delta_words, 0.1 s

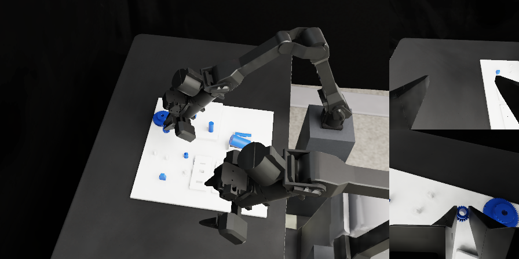R -80 1027 823, -66 74 -8, -12 0 99, 12. L 29 812 445, -77 63 11, 13 -2 99, 86. Camera 1096, 0 79 62, 100 0 0

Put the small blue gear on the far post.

R left 6 down 2 near 9 ccw 1 close 5 L right 0
